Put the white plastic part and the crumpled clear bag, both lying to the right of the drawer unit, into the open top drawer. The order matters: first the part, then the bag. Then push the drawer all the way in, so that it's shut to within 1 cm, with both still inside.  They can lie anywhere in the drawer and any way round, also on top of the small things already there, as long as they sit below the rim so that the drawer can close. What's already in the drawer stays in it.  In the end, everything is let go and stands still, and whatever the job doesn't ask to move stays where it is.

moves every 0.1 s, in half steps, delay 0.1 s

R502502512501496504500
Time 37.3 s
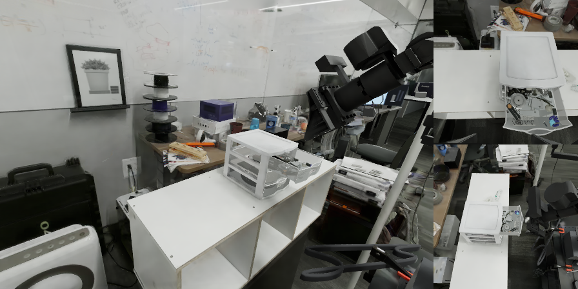C522 R564542380454568557576496565073

R507502525502490508500
R526512552504484509500
R543524573506478509500
R556542589505474507500
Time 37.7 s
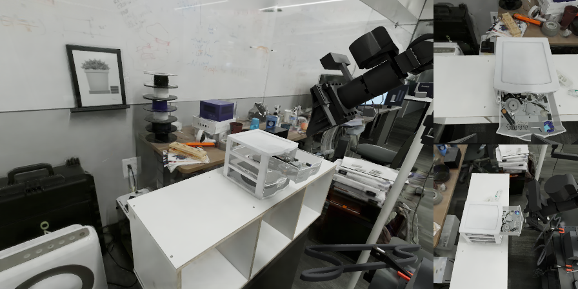C522 R569539388450563560576497565073

R559562595503468506500
R558580599501466504500
R555584597501464504500
R550580598503462506500
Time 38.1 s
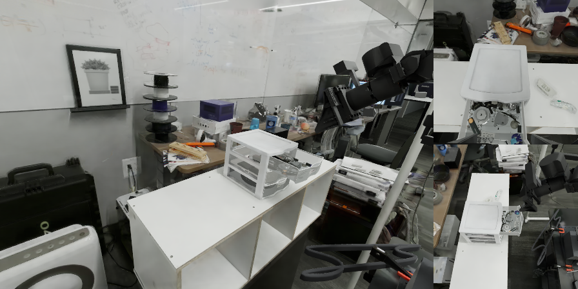C522 R583546406445560558571498570073

R544570603506462509500
R540560612512464512500
R536558615515466513500
R528568613515466513500
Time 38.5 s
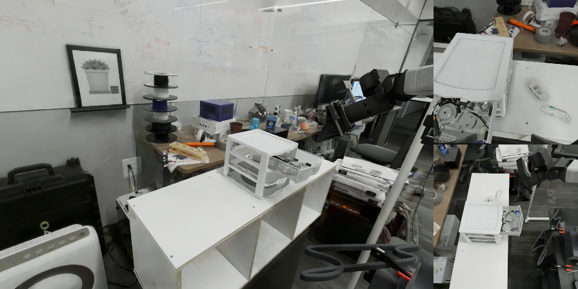C522 R593557423436557552563499578073

R521580610511468512500
R510592606509468513500
R501602602509470513500
R490610594507472513500
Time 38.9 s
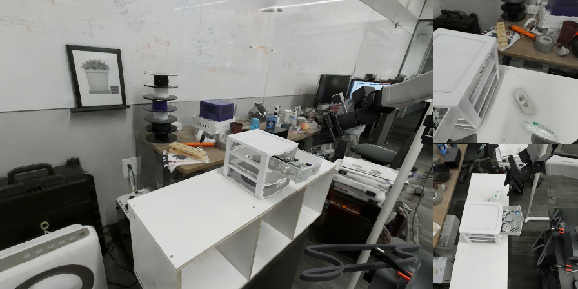C522 R596569442427551546552498585073

R480618587505474513500
R472618577503476514500
R466618566503478514500
R466600545500482510500
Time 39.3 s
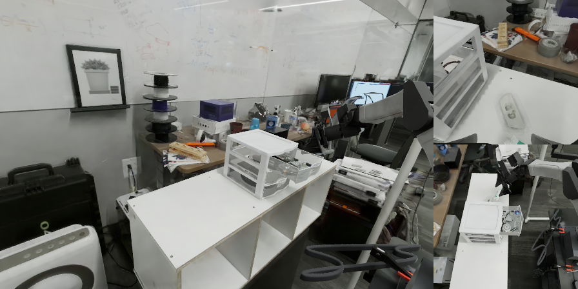C522 R594585457421546540544497590073

R471584530500486508500
R474556511497488507500
R475538499497490505500
R480532490495492505500
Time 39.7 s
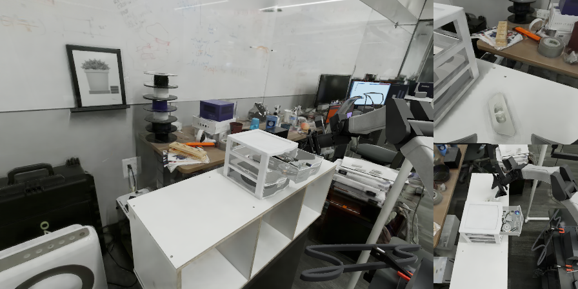C522 R593591463419543539541496591073

R481536485493492503500
R483540485493494503500
R485540485493494503500
R487538484493494503500
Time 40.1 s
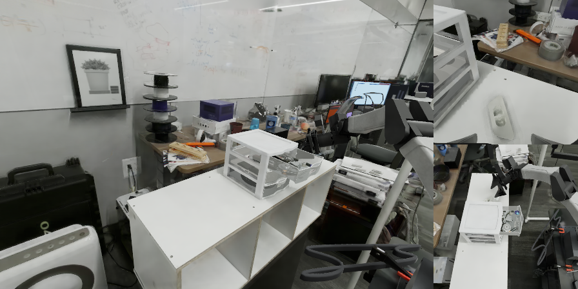C522 R592591463418542538540496592073

R491534487492496502500
R496524491
R499510494
hold
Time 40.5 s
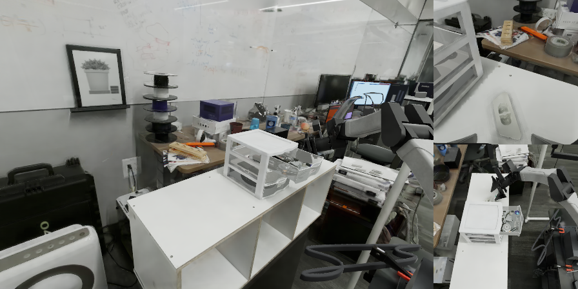C522 R591596461417543535538498592073

R502496498
R502496498
R502496498
R500496498
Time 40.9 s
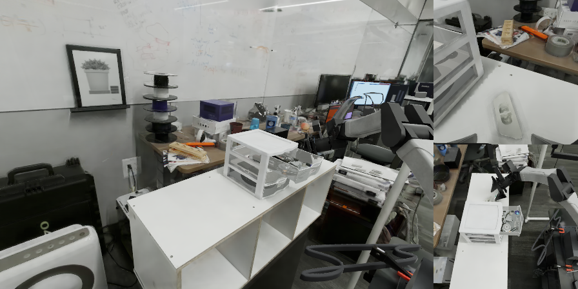C522 R591596461417543535538499592073

R500496500
R500494502
R500494502
R500494502
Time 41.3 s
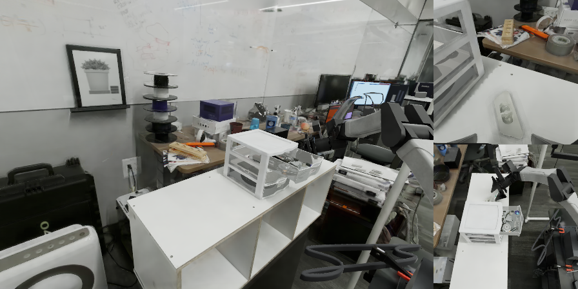C522 R591596461417543535538500592073

R500494502
R500494502
R500494502
R500494502
R500494502
R500494502
R495500507
R490506512502502498500
R476516521501502496500
R463528530501502494500
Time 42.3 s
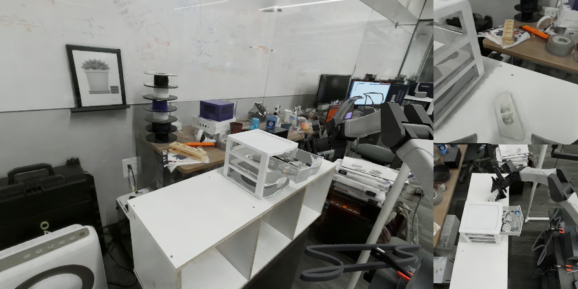C522 R589595461416543534538499593073

R459542532500504492500
R464558525495506493500
R477564519493506493500
R490558520493508495500
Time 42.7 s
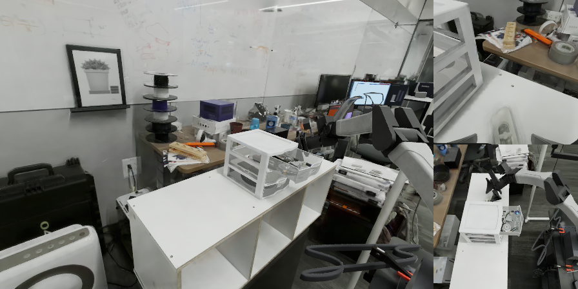C522 R581597465417544533535496593073

R497548517495508495500
R499542515495508495500
R494540513495506495500
R490542512495506497500
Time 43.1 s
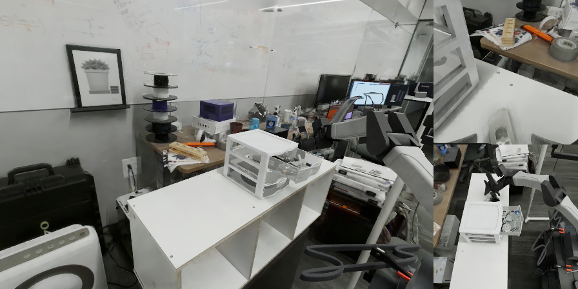C522 R580599467417545535536495593073

R489546506491506498500
R494548501491506498500
R500544502491506498500
R505538503493506497500
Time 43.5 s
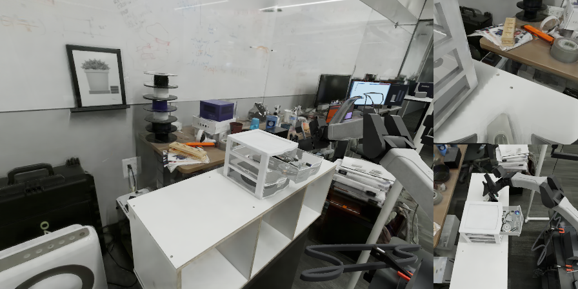C522 R578601467417545534536496593073

R505536505495506497500
R507534505495506497500
R507534505495506497500
R505530503496504499500
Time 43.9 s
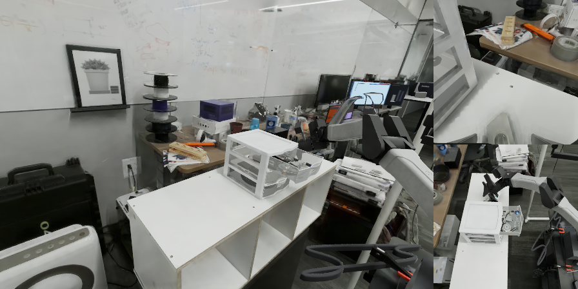C522 R578603468418546534537497593073

R503520504
R501504506
R501494506
R501494504
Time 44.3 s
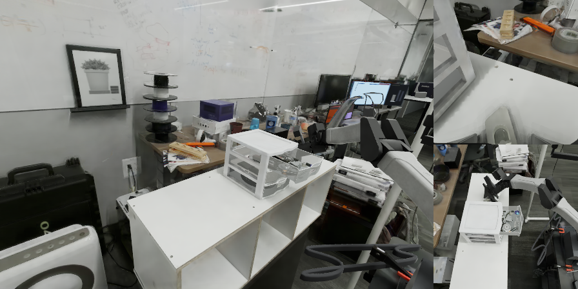C522 R578606468419547534538498592073

R500496502
hold
hold
hold
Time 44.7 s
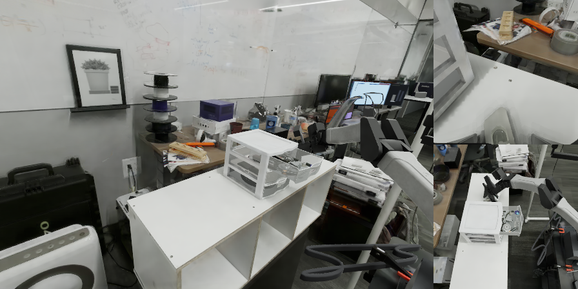C522 R578606468419547535538497592073

R500500500500500500486
R500500498500500500486
R500500500500500500483
R502500500500500500493
R500500498498500500485
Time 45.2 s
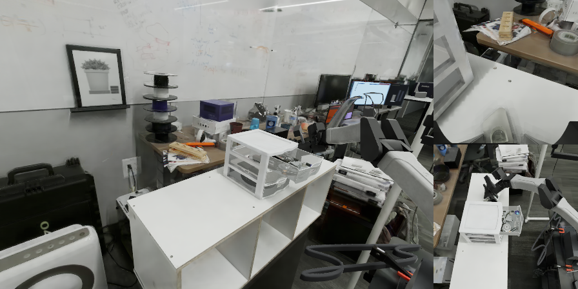C522 R578606468419546535538497592040

hold
R500500498498500500486
R502500498500500500495
R502500498500500500483
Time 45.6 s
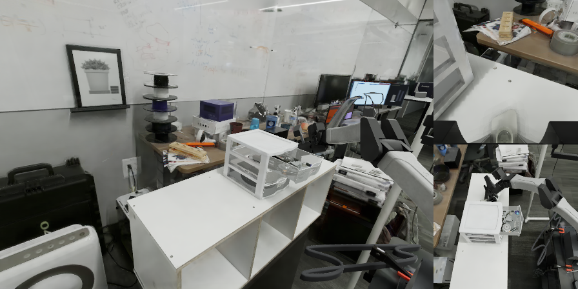C522 R578606468419546535538497592033

R500500498498500500484
R500500498500500498485
R500500498500500500486
R500500498500500500486
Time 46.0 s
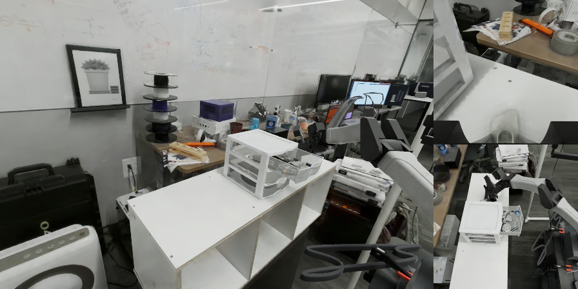C522 R578606468419546535538497592031

hold
R502482498
R501464496501500504490
R506428491503500507490
R513392485506502509490
R525360469508504509490
R534330463513508506490
